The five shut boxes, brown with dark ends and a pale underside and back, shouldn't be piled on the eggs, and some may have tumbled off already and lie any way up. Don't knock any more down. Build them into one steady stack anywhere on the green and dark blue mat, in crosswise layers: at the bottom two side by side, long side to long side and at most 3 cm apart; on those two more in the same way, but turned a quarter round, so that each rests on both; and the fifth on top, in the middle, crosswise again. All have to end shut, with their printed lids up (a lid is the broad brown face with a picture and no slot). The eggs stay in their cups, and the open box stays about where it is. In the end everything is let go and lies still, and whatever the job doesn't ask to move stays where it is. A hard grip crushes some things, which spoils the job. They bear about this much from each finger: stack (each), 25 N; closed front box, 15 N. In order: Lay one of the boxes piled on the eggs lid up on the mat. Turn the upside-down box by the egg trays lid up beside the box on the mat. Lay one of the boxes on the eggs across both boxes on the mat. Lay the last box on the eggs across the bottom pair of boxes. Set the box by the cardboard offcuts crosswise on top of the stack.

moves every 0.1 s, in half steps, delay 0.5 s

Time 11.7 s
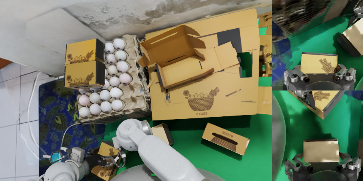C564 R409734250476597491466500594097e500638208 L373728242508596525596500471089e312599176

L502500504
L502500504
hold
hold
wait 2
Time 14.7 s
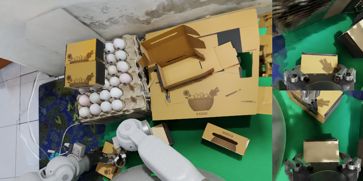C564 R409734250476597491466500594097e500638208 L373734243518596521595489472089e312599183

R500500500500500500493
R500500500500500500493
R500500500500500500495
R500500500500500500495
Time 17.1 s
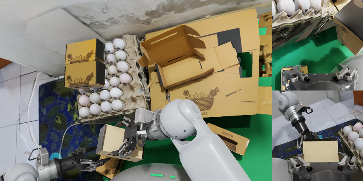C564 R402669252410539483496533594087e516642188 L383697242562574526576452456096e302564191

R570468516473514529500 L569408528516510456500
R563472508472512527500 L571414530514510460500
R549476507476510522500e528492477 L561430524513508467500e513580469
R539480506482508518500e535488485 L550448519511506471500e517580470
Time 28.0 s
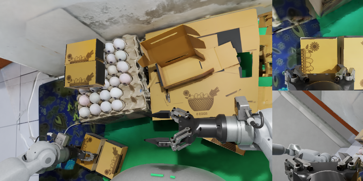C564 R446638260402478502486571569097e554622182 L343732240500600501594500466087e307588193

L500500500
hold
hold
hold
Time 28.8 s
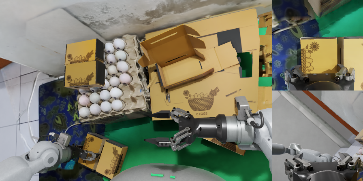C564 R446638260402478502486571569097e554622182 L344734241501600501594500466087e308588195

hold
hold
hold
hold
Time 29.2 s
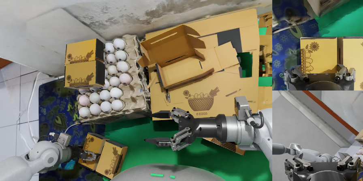C564 R446638260402478502486571569097e554622182 L344734241501600501594499466094e308588195

L500478500
L500458500
L503432516500508500500
L513418527502514500500
L523400554504526500500
L528392568504536500500
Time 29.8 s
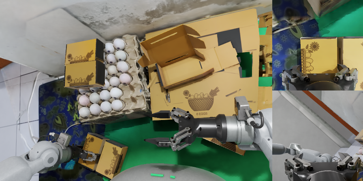C564 R446638260402478502486571569097e554622182 L344733241501600501594499466096e308587195

L527378572502544500500e504374590
L521360574502552502500e515350597
L517336591502560504500e537310615
L510312608503570506500e544296604
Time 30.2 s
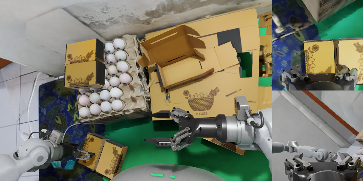C564 R446638260402478502486571569097e554622182 L345718246501600502591500458096e305577198

L496290625505576512500e555282595
L473276637505578516500e566272580
L471284645506578518500e586278578
L480308647505572516500e601302575
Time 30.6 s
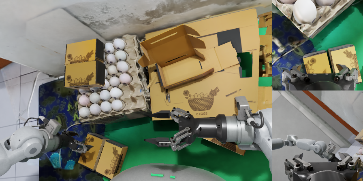C564 R446638260402478502486571569097e554622182 L352708254504600503583498444096e306566209

L502362646507558511500e605364573
L525424622503544506500
L538462605500536504500
L542472611502532502500
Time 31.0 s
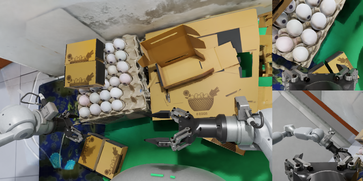C564 R446638260402478502486571569097e554622182 L362681273507600501551498414096e316543227

L537488591500524500500
L528498580500516502500
L519510552500508502500
L513516533e512526521
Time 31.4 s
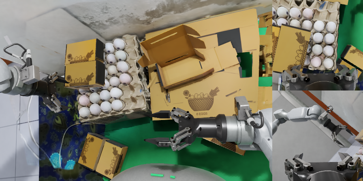C564 R446638260402478502486571569097e554622182 L366661296503600502520502402096e333522239

L505512512e499518506
L502504502
hold
hold
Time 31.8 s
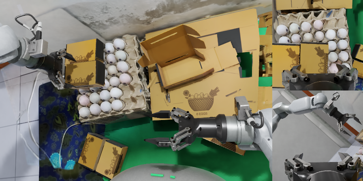C564 R446638260402478502486571569097e554622182 L373659313502600502504501400096e345523250

L500506500
L500512498500502498500
L500514498
L500514498500502500500
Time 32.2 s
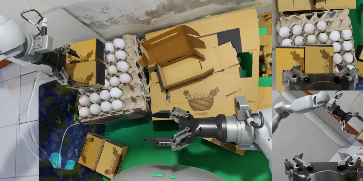C564 R446638260402478502486571569097e554622182 L374661316502600502503502400096e346526252

L502514500500504500500
L502516500
L502514500502504500500
L504514500
L506514495500504498500
L505516493
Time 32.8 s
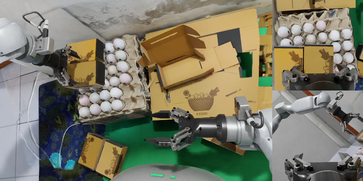C564 R446638260402478502486571569097e554622182 L374663315503600501502501400096e346527253

L502510498
L502510500
L502512502
L502514502
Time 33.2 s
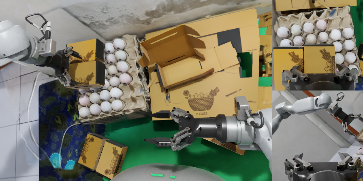C564 R446638260402478502486571569097e554622182 L374666316503600502500502400096e346528253

L502514502
L502514502
L504514502
L504514502
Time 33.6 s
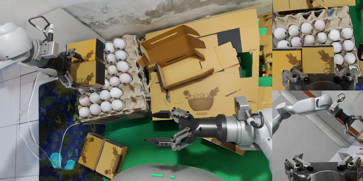C564 R446638260402478502486571569097e554622182 L375668315504600502499502400096e346530254

L504508502e494512501
L504508498e492510499
L503510494
L501512490
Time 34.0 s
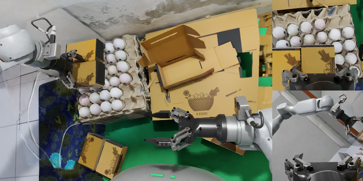C564 R446638260402478502486571569097e554622182 L374671315504600502499502400096e346532255

L501512490
L501514488
L501512490
L501508492
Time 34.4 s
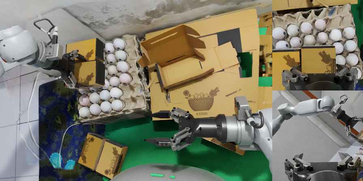C564 R446638260402478502486571569097e554622182 L375672315504600502499502400096e346533255

L502504496
L502504496
L502504496
L502502496
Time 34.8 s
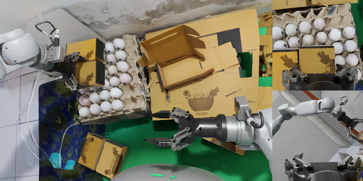C564 R446638260402478502486571569097e554622182 L375674314504600502499502400096e345534255

hold
hold
hold
hold
L500500500500500500495
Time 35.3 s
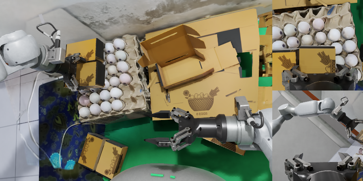C564 R446638260402478502486571569097e554622182 L375675313504600502499502400096e345534255

L500500500500500500495
L500500500500500500493
L500500500500500500493
L500500500500500500493
L500500500500500500493
L500500500500500500495
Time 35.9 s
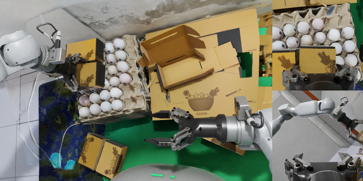C564 R446638260402478502486571569097e554622182 L375675313504600502498502400094e345534255

L500500500500500500495
L500480500500500500506
L500460500
L493458469
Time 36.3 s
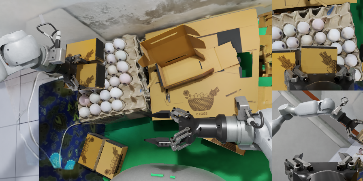C564 R446638260402478502486571569097e554622182 L375675313504600502498502400088e345534255

L484468433
L478482394496504502500
L479486379496506504500e431480432
L478492369496506504500e429488426
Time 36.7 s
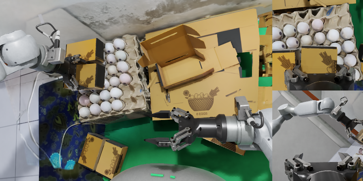C564 R446638260402478502486571569097e554622182 L375671313504600502498502400088e343532253

L479496365496506502500
L477504366498508504500
L476512368498508504500
L477528366494508503500
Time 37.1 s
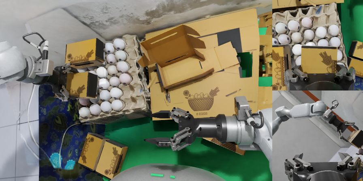C564 R446638260402478502486571569097e554622182 L370666296501600502497502400088e334525243

L478540373494510503500
L486566389496512500500
L495588404496514498500
L506608433494516499500
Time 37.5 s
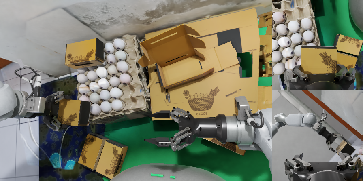C564 R446638260402478502486571569097e554622182 L364666271497600502492502400088e323524229

L516620460496516498500
L518614496500514498500
L519602508498512496500
L518584518500510498500
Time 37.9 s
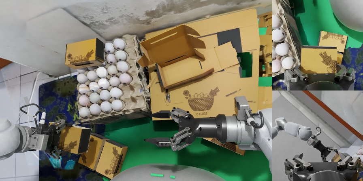C564 R446638260402478502486571569097e554622182 L360679250497600501483500401088e318531226

L514570519500508500500
L509550513500506498500
L501536512
L497520506
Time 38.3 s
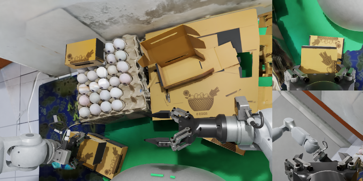C564 R446638260402478502486571569097e554622182 L365702244500600498473498404088e322546238

L500506504
hold
hold
hold
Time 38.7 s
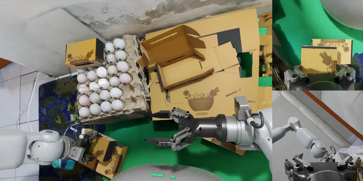C564 R446638260402478502486571569097e554622182 L367712246501600498469499405088e327555245

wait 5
L500506500500496500500
L500512500502492500500
L498514500502492500500
L496512496
L496512498
L496510498
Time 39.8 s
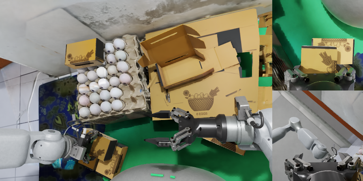C564 R446638260402478502486571569097e554622182 L367714247501600499470499405088e328557246

L498510498e513504513
L500510500e515504515
L496512496
L500500500
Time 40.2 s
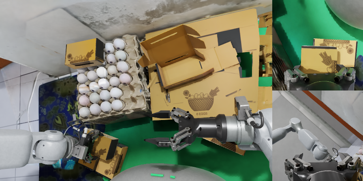C564 R446638260402478502486571569097e554622182 L367716247501600500473500404088e329559246

L500500500
hold
hold
hold
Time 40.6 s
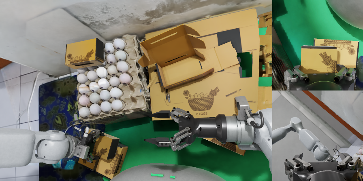C564 R446638260402478502486571569097e554622182 L368718248501600500473500404088e330560247

hold
hold
hold
R506504497503500492495 L500500498500500500514
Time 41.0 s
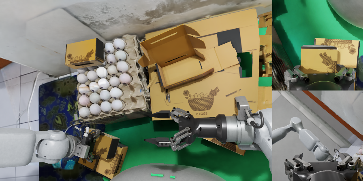C564 R446638260402478502486571569097e555621182 L368718248501600500473500404088e330560248

R512510495505500486495 L500500500500500500509
R525518490508498475493 L500478500500500500507
R535526487509498467493 L500456498
R553538483510496459493 L502424500
R562550476512496453493 L504404496502500498500
R570560475513496451493 L511382505506498497500
R571566469513496451494 L513370509506494497500
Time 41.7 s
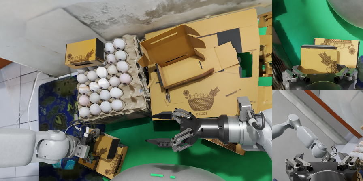C564 R448641259401488501493570571092e559617181 L367717248501600500473500404095e329557246

R570572471513496451500 L516378547508494495500
R567576468511494451500 L515392577510492495500
R567582470511494451500 L506414610510490497500
R568586472511494451500 L503432620506490497500e521462506
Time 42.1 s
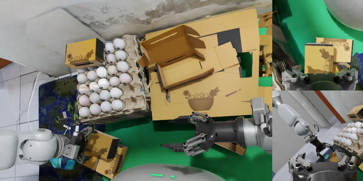C564 R458650256401516500510565576084e567608179 L367702249501600501473501404096e325547241

R564592474512494453500 L495446641506488501500
R562598476512494453500 L494450651508488501500
R558606480510494453500 L492462649506490499500
R555610485510494453500 L490468648504488500500
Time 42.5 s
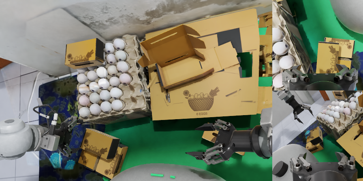C564 R474668250416555501531546583079e574595175 L370677262503600506479506402096e321530231

R542606498510494457500 L488472652504488502500
R531600507508494461500 L490476652504488502500e539532553
R520582516507496469500 L489484644504488502500e535544551
R510566517506496473500 L489488638504488500500
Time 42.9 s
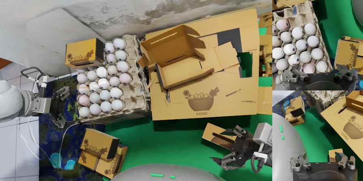C564 R489689247442581505542525587079e576593174 L369667289503600508487508401096e328526237

R499544514504496484500 L493492615504492500500
R508540495499494486500e501468578 L489494597504494502500
R504530480495496492500e498484542 L492506563
R499514488 L494512541e514532517
